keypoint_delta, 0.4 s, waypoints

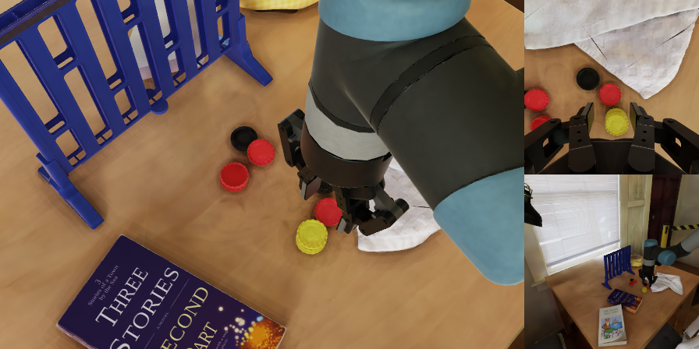R 71 488 215, -1 100 -1, 68 0 -73, 42. Camera 536, 1 89 45, 100 -1 0

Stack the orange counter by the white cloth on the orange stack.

R502528504496500504502500497
